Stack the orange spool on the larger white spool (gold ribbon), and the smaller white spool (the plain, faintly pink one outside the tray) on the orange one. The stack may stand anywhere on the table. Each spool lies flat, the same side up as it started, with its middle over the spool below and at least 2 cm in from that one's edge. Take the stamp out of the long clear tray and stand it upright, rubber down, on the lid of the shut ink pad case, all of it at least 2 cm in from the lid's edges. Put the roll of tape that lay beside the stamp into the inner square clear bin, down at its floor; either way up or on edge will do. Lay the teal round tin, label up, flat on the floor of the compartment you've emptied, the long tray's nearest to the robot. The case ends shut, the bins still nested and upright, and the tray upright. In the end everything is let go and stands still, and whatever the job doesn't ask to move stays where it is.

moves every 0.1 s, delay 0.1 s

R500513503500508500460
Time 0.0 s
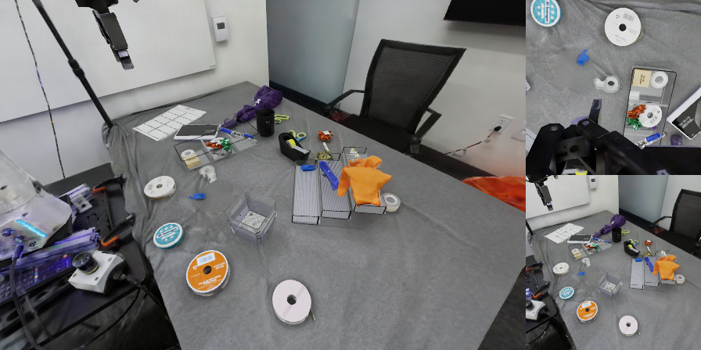C542 R412537393499600500442499581087e315456324

R500526506500516500460
R501535509500519499460
R501533509500519499460
R500530508500518500463
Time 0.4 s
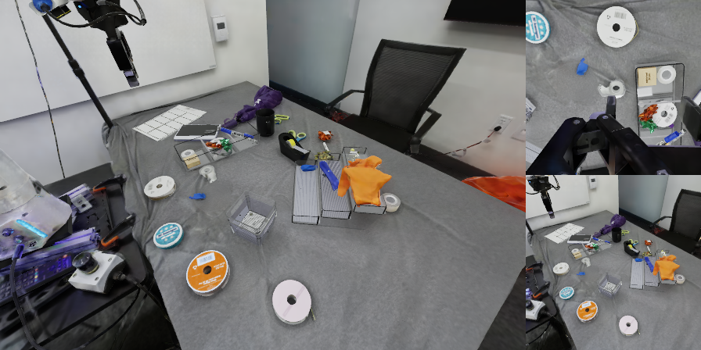C542 R412547395499600500462499593058e317455327

R500531508500518500474
R501531509500518499484
R501531509500518499494
R500531508500519500500
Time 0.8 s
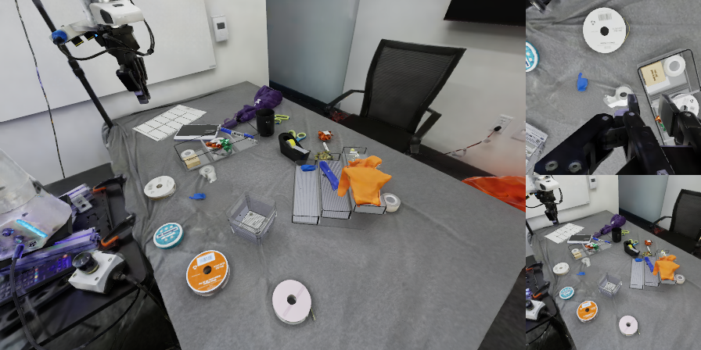C542 R412560399499600500489500599027e321453332

R501531508500519500500
R501531509500518499500
R500531509500518499500
R500531508500518500500
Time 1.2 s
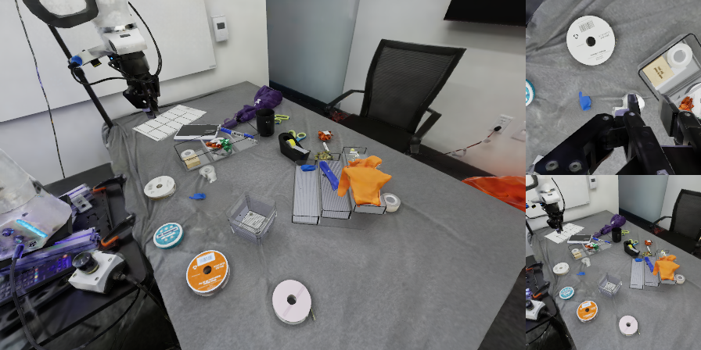C542 R412573402499600500518500598026e328451339

R501531508500518500500
R502531509500519499500
R501532508500519499500
R501531508500518499500
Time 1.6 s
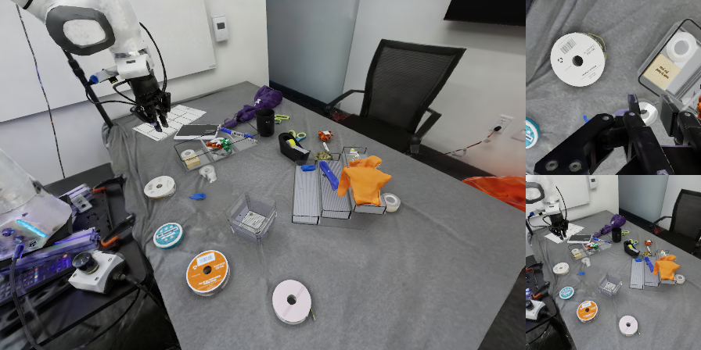C542 R412585405499600501542500591026e336451345

R501531508500518500500
R501531508499518500500
R502531508499518499500
R502528508500517499500
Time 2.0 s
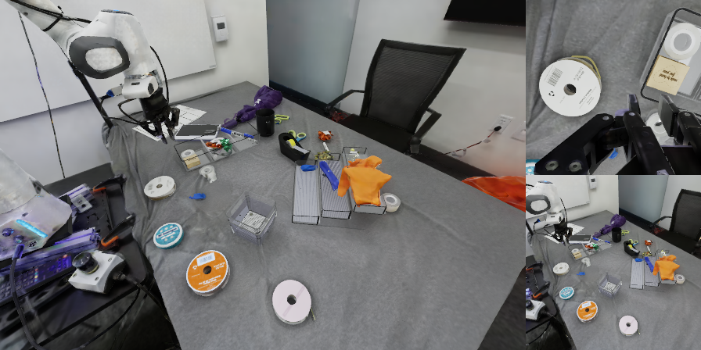C542 R411600408499600500569500573026e350452352

R501524506500514499500
R501519504500511500500
R502510502500505500500
R501508502500503500500
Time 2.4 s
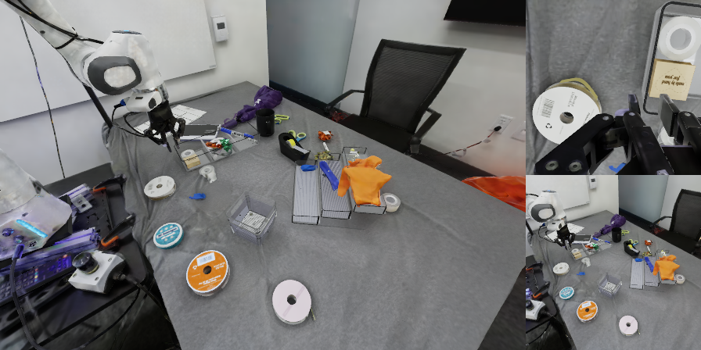C542 R412609410499600500581500558026e361455356

R501508502500504499500
R500511502500503499500
R501510501500502500500
R502507500500503500500
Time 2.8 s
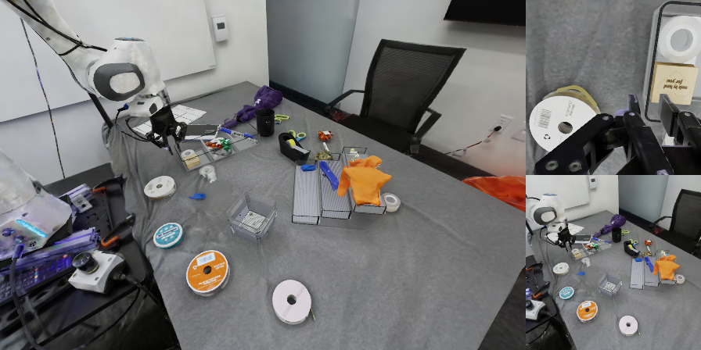C542 R411613411500600500584500554026e365457358

R501507502
R500508501500502500500
R501507501
R502503501
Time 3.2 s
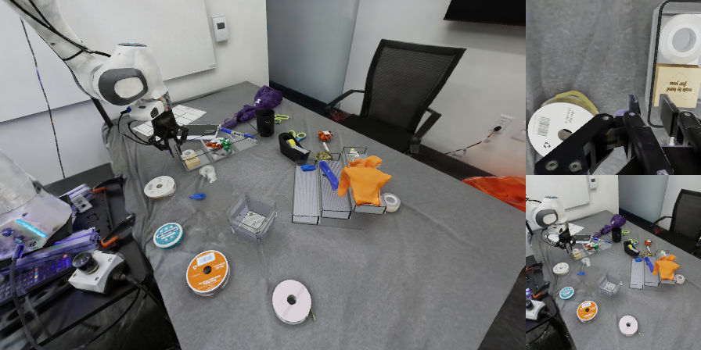C542 R412616411499600500586500552026e368458359

hold
hold
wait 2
R498511500500501499500
R496522500
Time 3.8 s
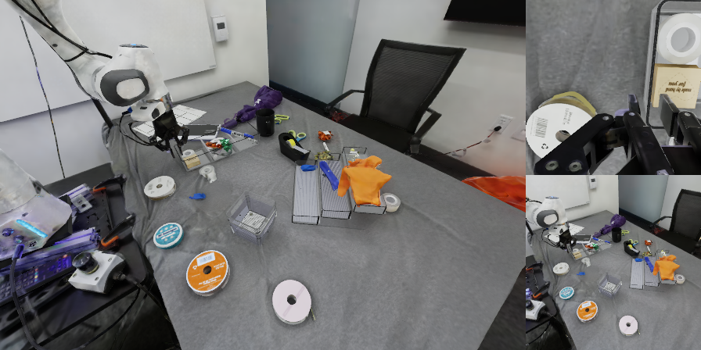C542 R412616411500600500586500551026e369459360

R495524499
R498516498
R500509498
R499508501
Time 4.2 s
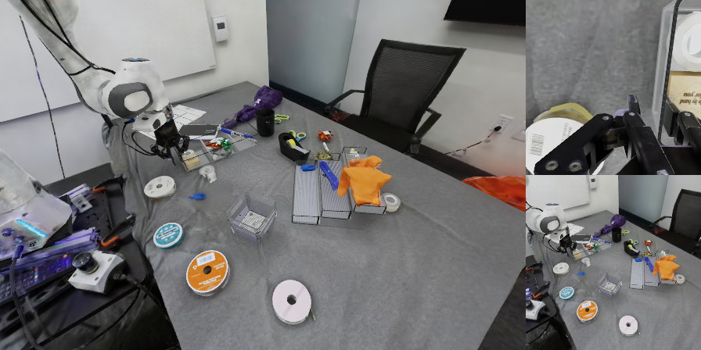C542 R410624410500600500586500551026e375463364

R500508501
R500506500
R501503500
R502501501
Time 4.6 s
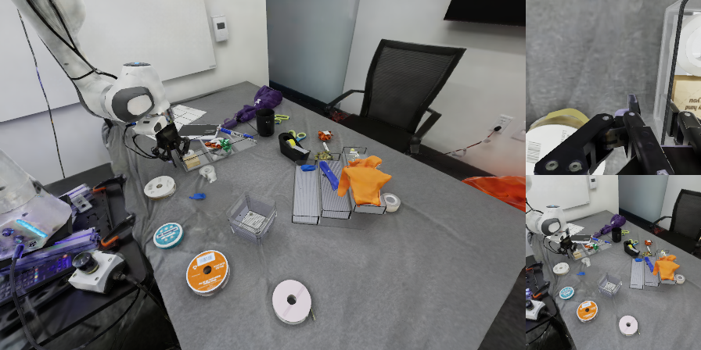C542 R410627410500600500586500551026e376465366

R506501503
R509501505
R508500504
R505499503
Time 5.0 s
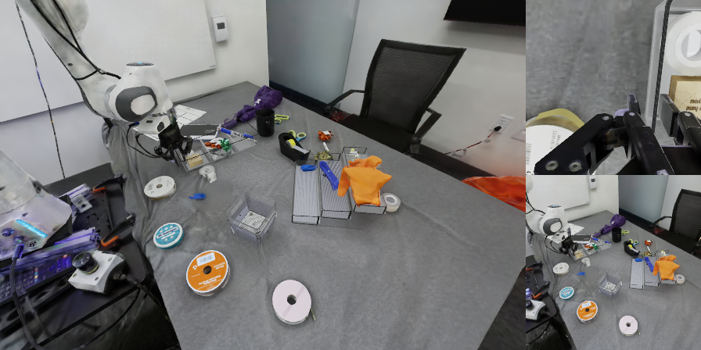C542 R412627412501600500586499551026e377465367

R500483501
R499467500
R501464500
R502475501
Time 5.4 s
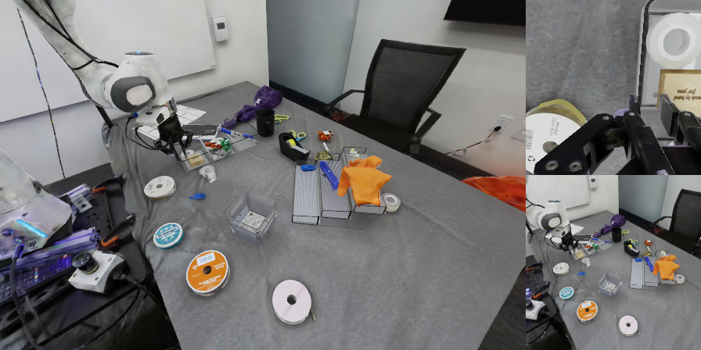C542 R414619412501600500586499551026e373462363

R510494508500500501523
R516500509500500501523
R516503510499500501521
R510503506499500501510
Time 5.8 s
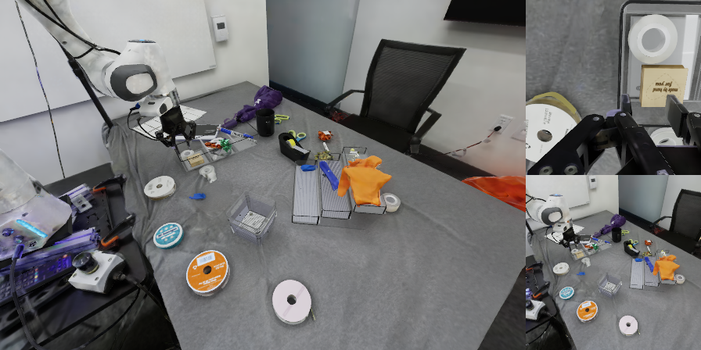C542 R418615415501600500586499550044e370460361

R508502504500500500513
R507502504500500500512
R507503504500500500512
R506502504500500500506
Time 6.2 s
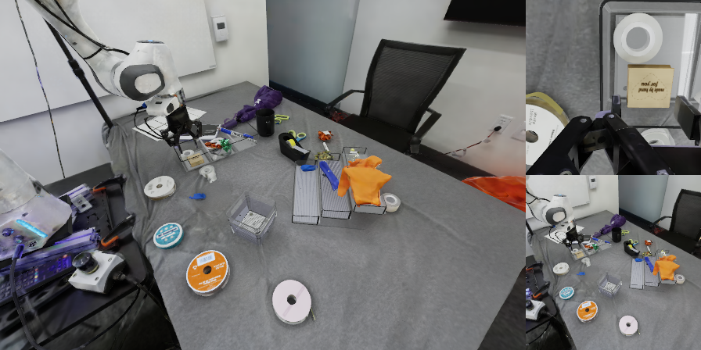C542 R422616417500600500586500550059e373462362

R506502504
R504501502
R503499502
R502496501
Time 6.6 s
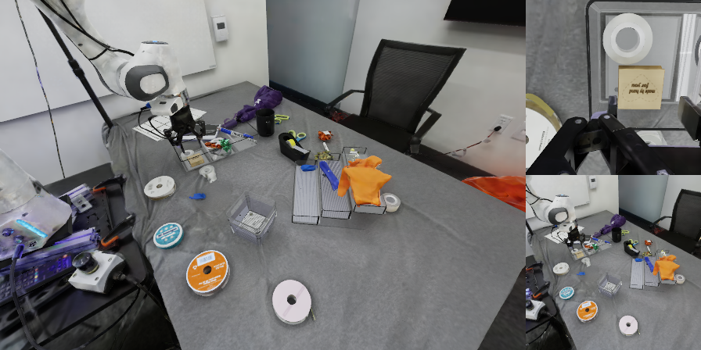C542 R424616419501600500586499550061e375463363

R502496501
hold
hold
hold
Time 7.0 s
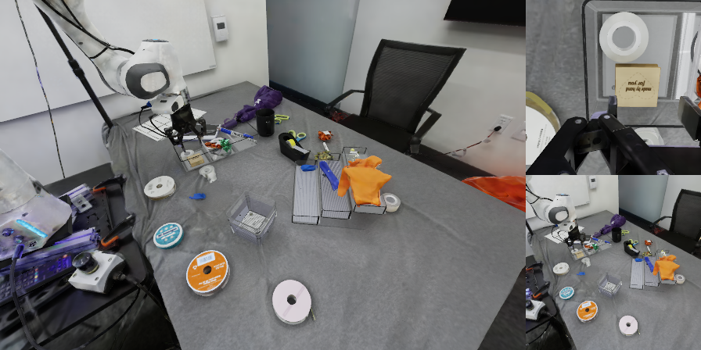C542 R425615419501600500586499550061e375463363

R497504499
R496508498500499501500
R498516499
R501519500
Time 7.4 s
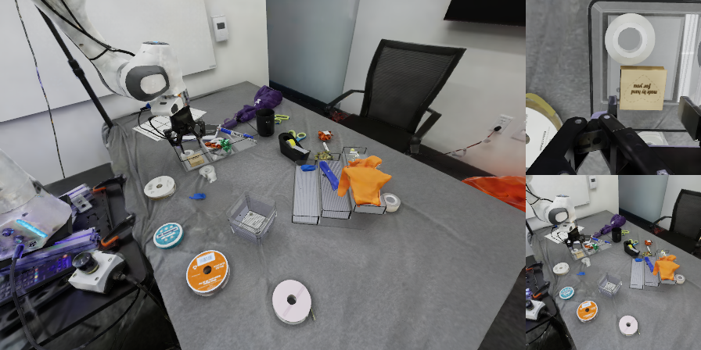C542 R423618418500600500586500551061e376463364

R502518500
R501509501
R501506501
R501508500
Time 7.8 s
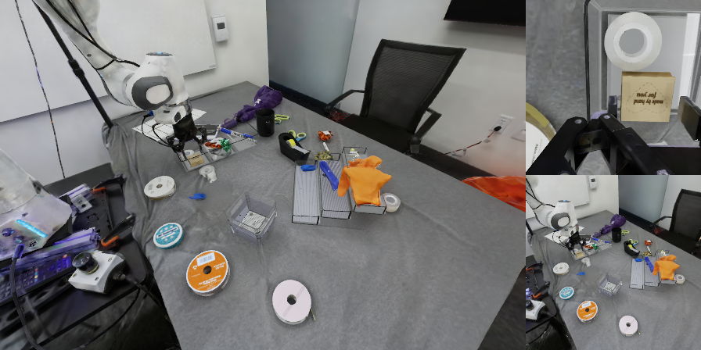C542 R423623418500600500586500551061e380467366

R501510500
R502509500
R502507500
R501507500
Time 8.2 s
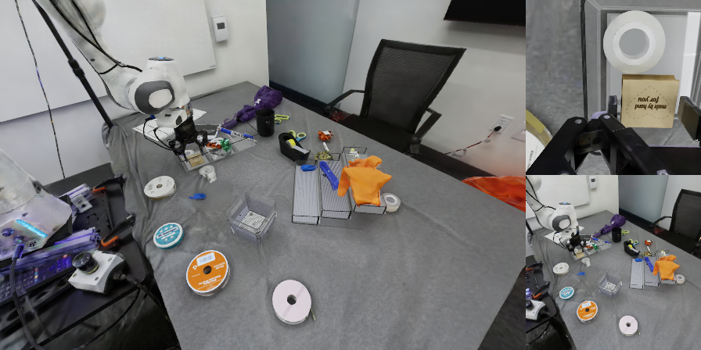C542 R423627418500600500586500551061e382468368

R501507501
R501503501500500500460
R501501500500500500460
R500500499500500500460
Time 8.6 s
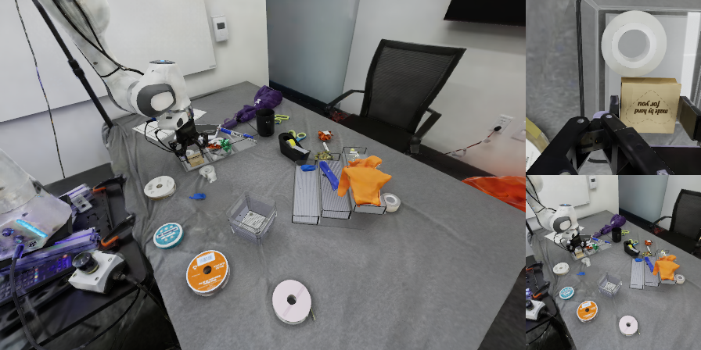C542 R424628419500600500586500551055e383470369

R500500499500500500460
R500500499500500500460
R500500499500500500460
hold
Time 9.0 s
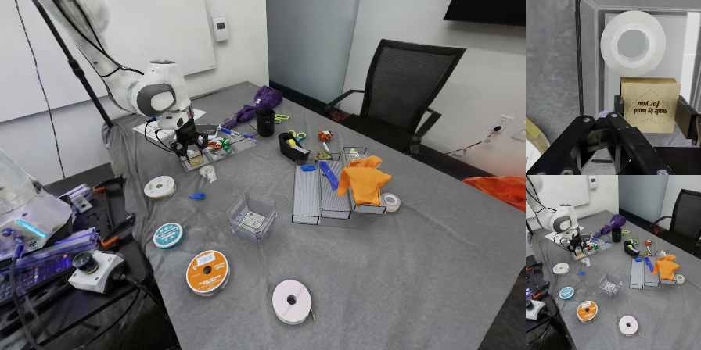C542 R424628418500600500586500551051e382469368

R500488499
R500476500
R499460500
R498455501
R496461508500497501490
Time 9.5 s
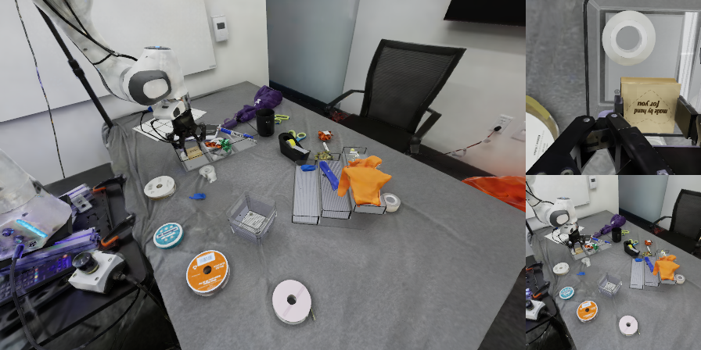C542 R424617418500600500586500551049e376464364

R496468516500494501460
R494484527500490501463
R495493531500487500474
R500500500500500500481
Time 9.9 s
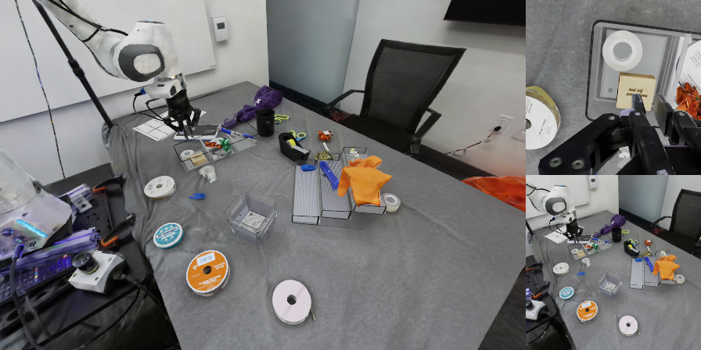C542 R422606426500600500579500561013e368459361

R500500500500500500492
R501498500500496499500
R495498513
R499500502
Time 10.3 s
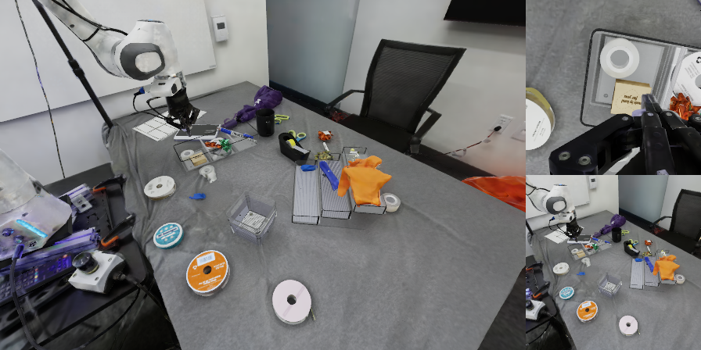C542 R421606428500600500577500563000e368459362

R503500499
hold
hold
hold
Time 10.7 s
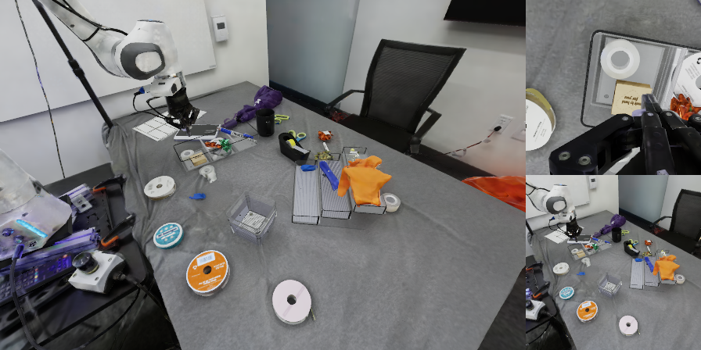C542 R422606427500600500577500563000e369459362

hold
hold
R506509490503505497540
R511517479505509494540
R507515481503506496540
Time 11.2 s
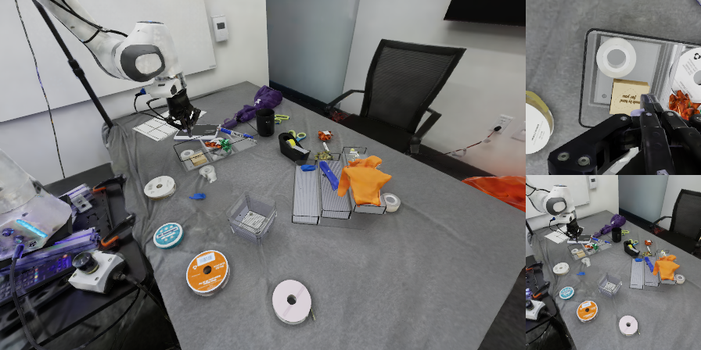C542 R423607425503600502581497559007e369460362

R502515491502504497540
R503515498502505497536
R503520493502504496525
R502517494501502498516
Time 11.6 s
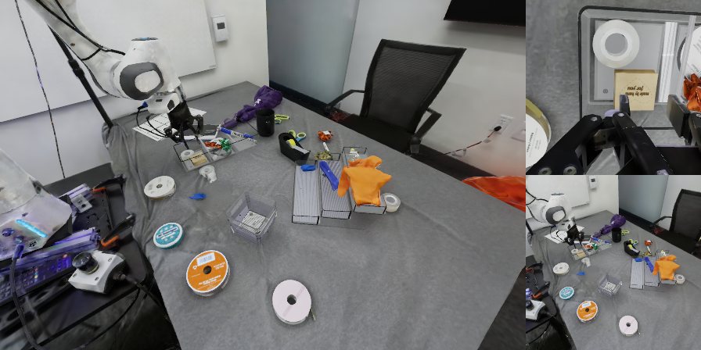C542 R425615421508600505585490552046e372462363

R502511499500501499506
R501510500
R501509500
R501507499
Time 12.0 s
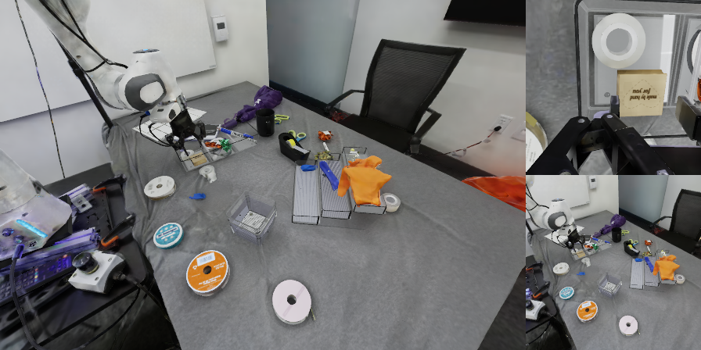C542 R425620420509599506585489551057e376464367

R501506500
R501507500
R501507500
R501504500
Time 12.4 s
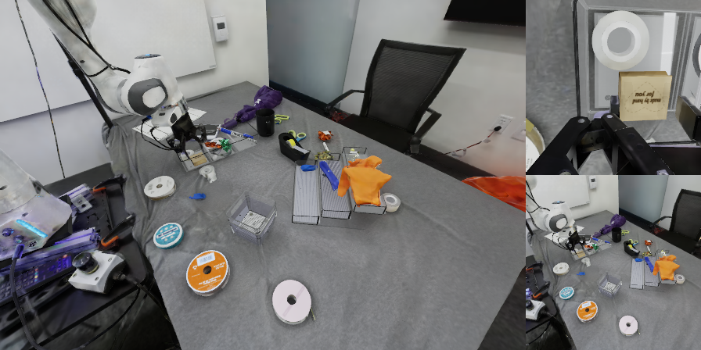C542 R426623419509599506585489551057e378466368

hold
hold
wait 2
R500503499
R500506499
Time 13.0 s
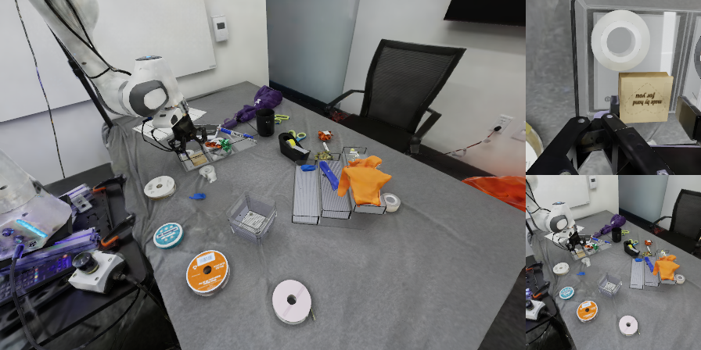C542 R426624419510599506585489551057e378467369

R500508500
R501508501
R501505501
R500504501
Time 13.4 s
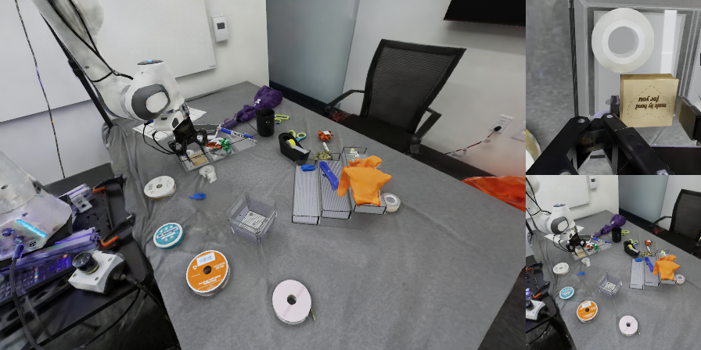C542 R426627419510599506585489551057e380468371

R500504500
R500503500
hold
hold
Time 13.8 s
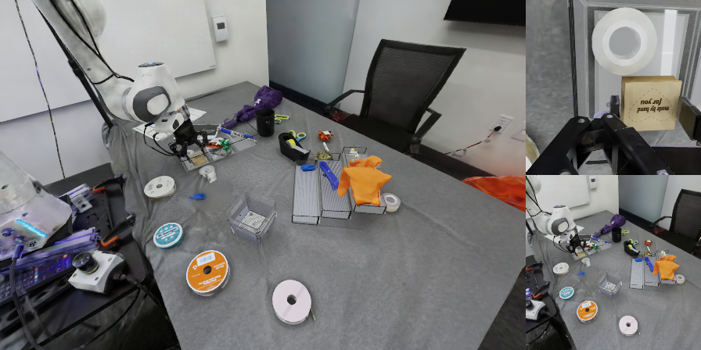C542 R426628419510599506585489551057e380469371

hold
R498500498499500503500
R496500497497500505500
R497501498496500507500
R497502500496501507500
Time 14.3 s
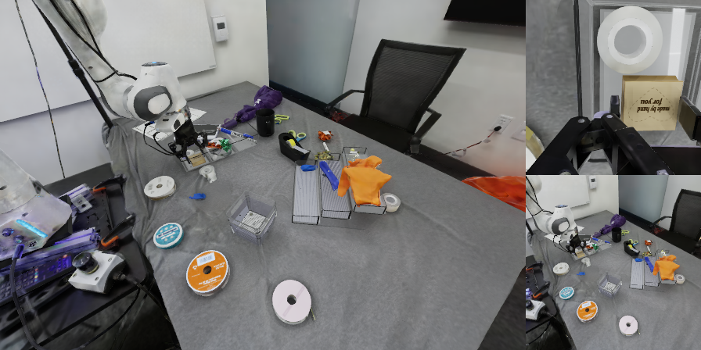C542 R425628418505600503586494551057e381469370

R498501501498501505460
R500500500500500502460
R499500500500499501460
R498500500500500501460
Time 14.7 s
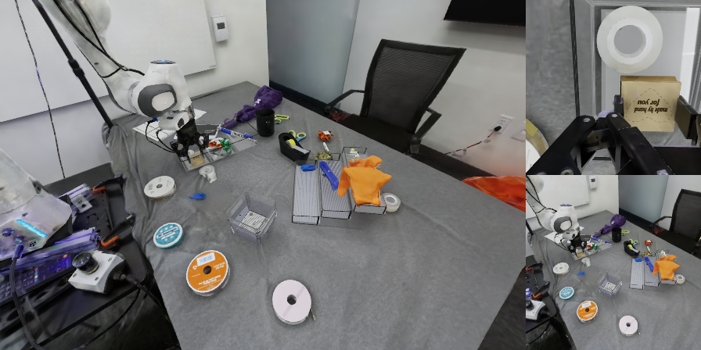C542 R425628418500600500586500551051e383470369

R498500500500500501460
R498500500500500500460
hold
hold
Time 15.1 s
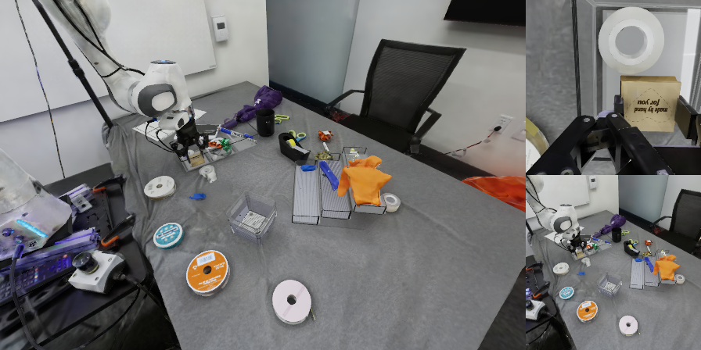C542 R424628418500600500586500551051e383470368

hold
hold
hold
R501486500
R501473500
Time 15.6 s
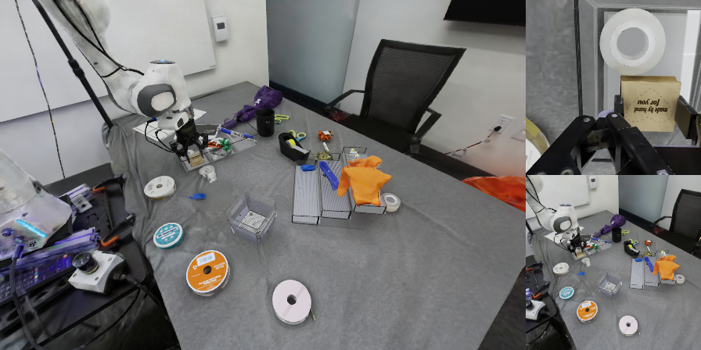C542 R424628418500600500586500551051e382469368

R499456500
R498450500
R496460511501495501490
R494473522500490501490
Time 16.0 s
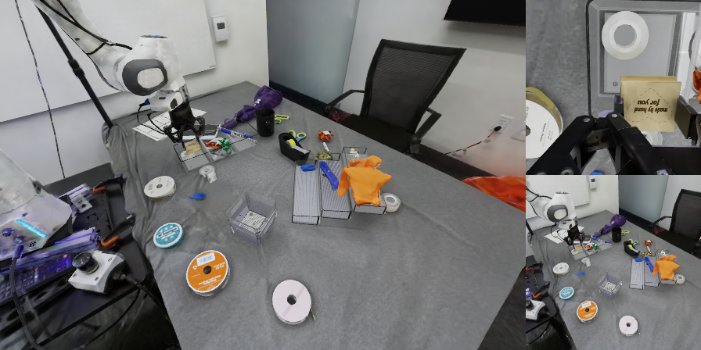C542 R425613418501600500586499551051e373461362

R492492533500487502490
R495498535500485501490
R496503535500484501490
R495504534500484500490
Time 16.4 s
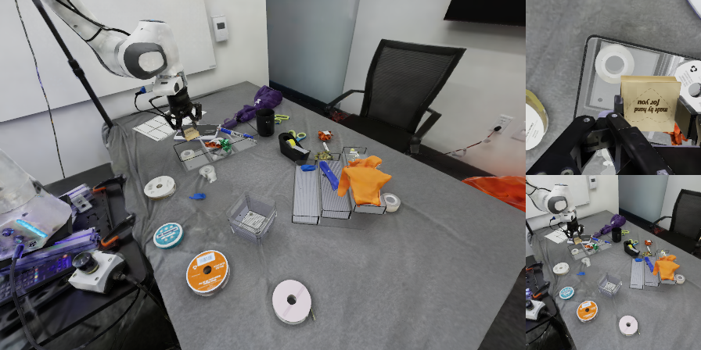C542 R422606432500600500573500569051e370461364

R495504535500485500490
R495504535500485500490
R495505535500484501490
R495504535500484501490
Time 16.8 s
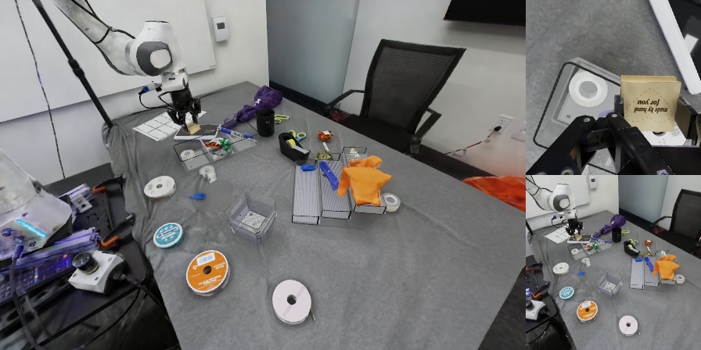C542 R419608446500600500554500584051e375465370

R495505535500484500490
R495505535499484500490
R495508534499484500490
R496510534500485501490
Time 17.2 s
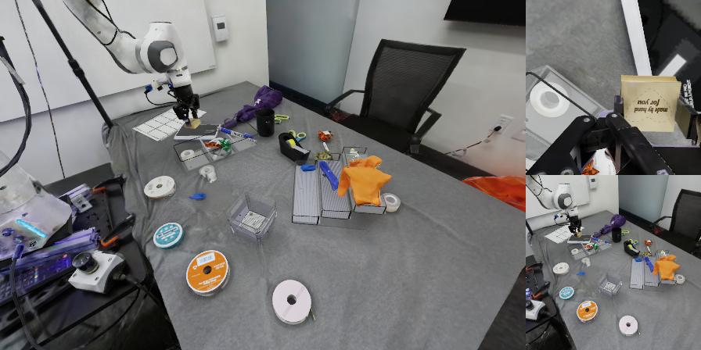C542 R416610460500600500532500595051e379471376

R499507519500492500490
R499509515500492500490
R499509515500490500490
R497513520500491501490
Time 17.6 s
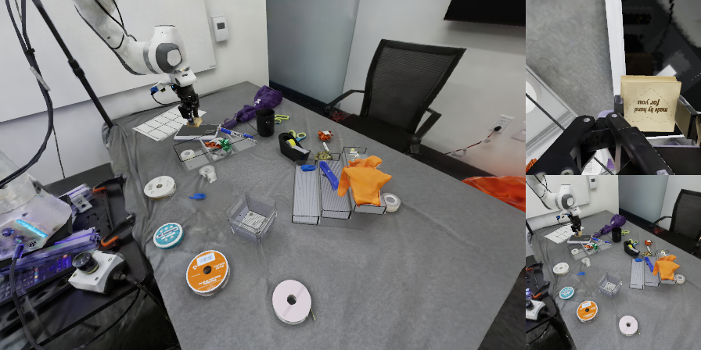C542 R415614469500600500516500599051e382476381

R500508511500495500490
R501506505
R500508503500499500490
R499511504
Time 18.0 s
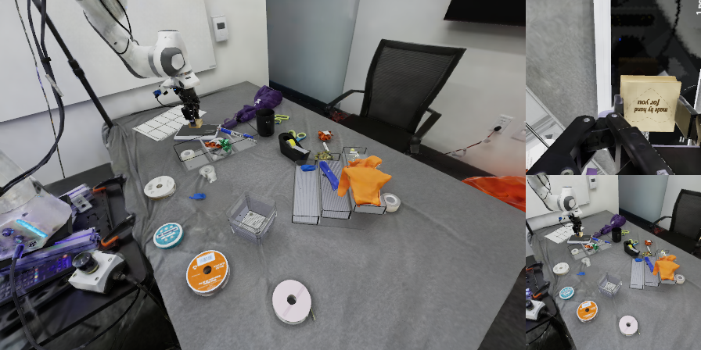C542 R414618472500600500509500600051e383481385

R501509504
R501506504
R500506504500499500490
R500507504
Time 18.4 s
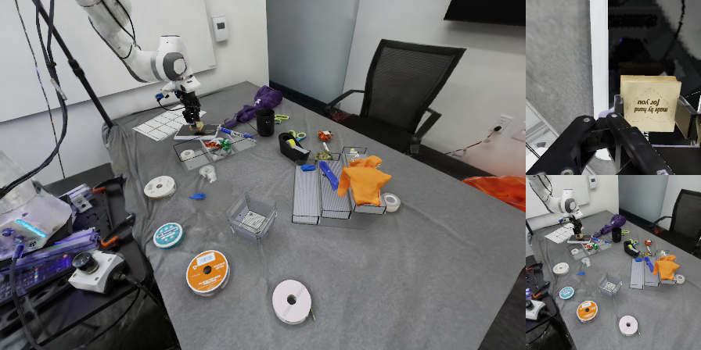C542 R414622473499600500509500600051e384483386

R501507504
R502503503
R501501502
hold
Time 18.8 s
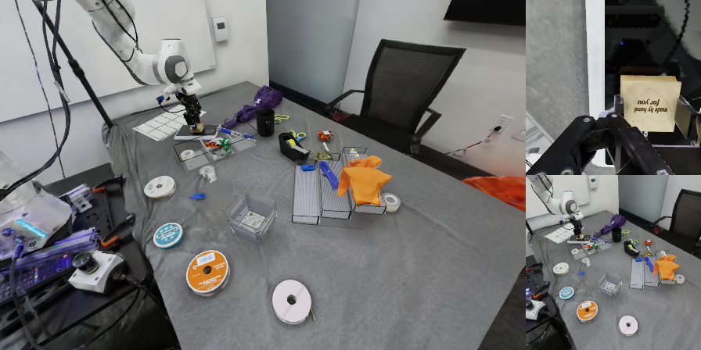C542 R414624474499600499508501600051e385485388

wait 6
R500501501
R499503501
R499503500500499500515
R500503500500499500515
R501501500500500500515
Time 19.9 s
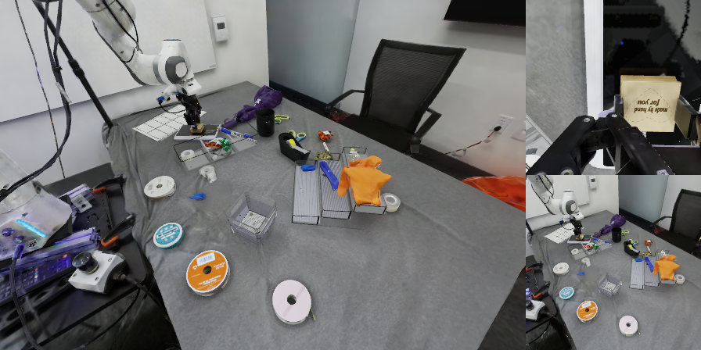C542 R414625474499600500507500600054e385485388

R501501500500500500509
hold
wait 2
R500489495501502501500
R500478490501503502500
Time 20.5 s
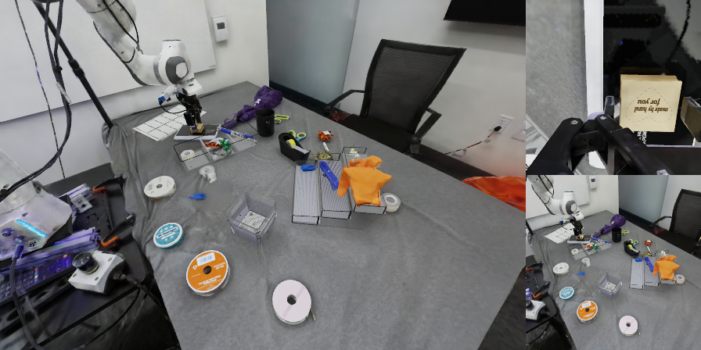C542 R414625474499600500508500600066e385485387

R500474478501508506500
R498480470501512509500
R499490466502513510462
R499493466503513510462
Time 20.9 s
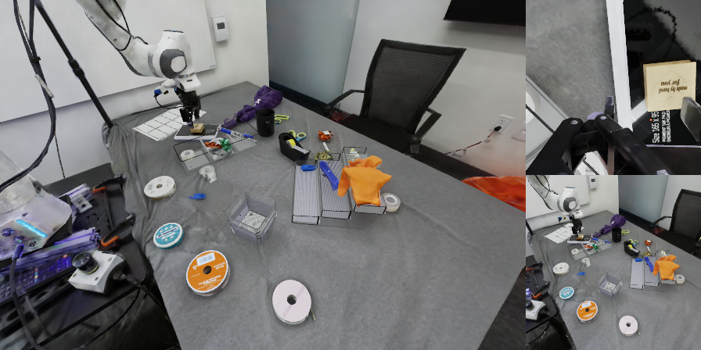C542 R415617465491600502522500598064e385478379

R498493467504513510465
R498492466504513510475
R498492466504513509486
R498492468505513509500
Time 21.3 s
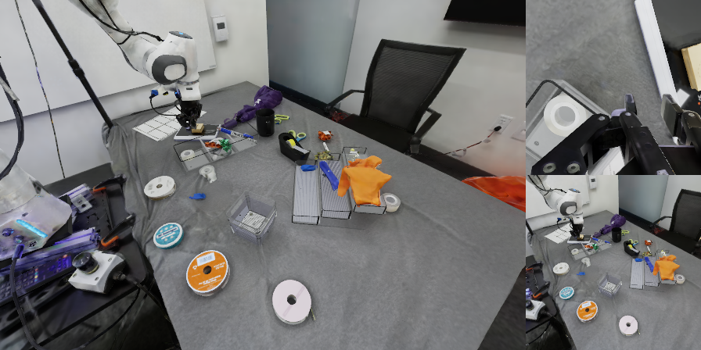C542 R415614450478597510541500591029e386472368

R498495481504507505500
R498496484503506504500
R497497485503508505500
R499496480504508505500
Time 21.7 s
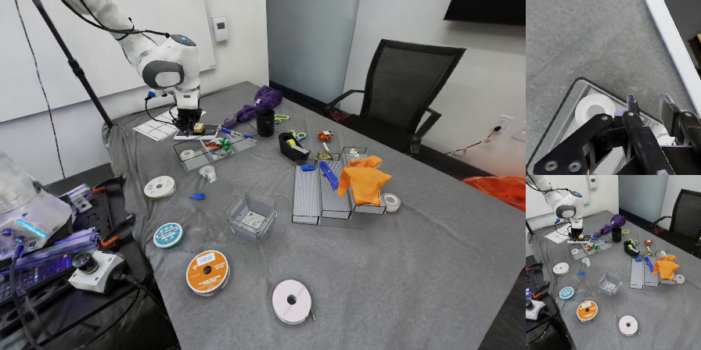C542 R415612442472594518553500585027e386469361

R501497485503505503500
R497501494502503502500
R497504495501503502500
R499505492501503502500
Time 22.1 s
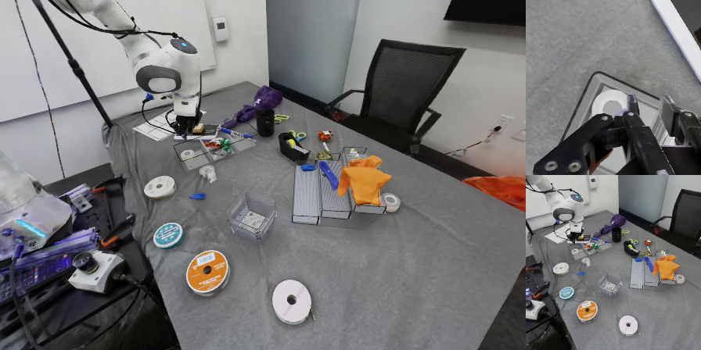C542 R415612436469592523559500581027e386468356

R500505494502503501500
R499504496502502501500
R498504495501502501500
R500503495501502502500
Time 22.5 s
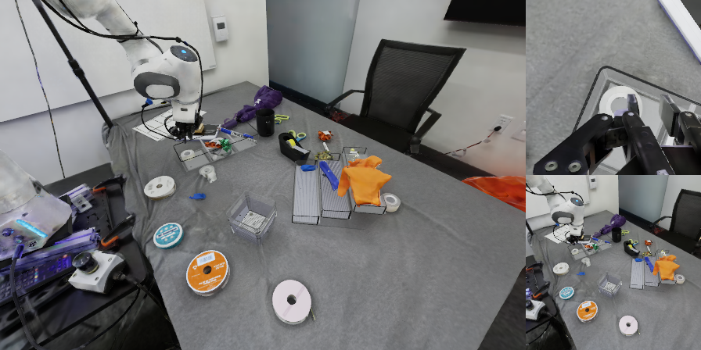C542 R415615433468591526562500578027e387468355

R500502497
R499501499
hold
hold
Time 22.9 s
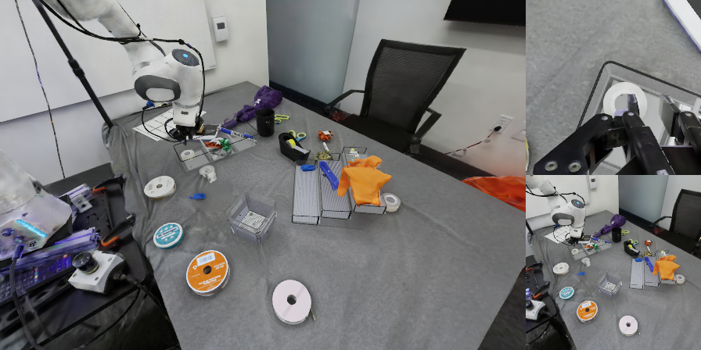C542 R416615432467591527563500577027e388469354

hold
hold
R499510500
R500519500
R500522500500501500500
